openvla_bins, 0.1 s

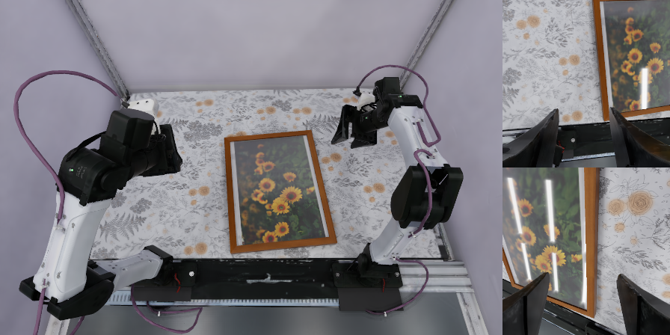R 291 -82 939, -39 13 91, 92 14 37, 70. L -197 -19 701, 12 -27 96, 98 -9 -15, 52. Camera 959, -2 -49 -87

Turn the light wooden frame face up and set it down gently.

done
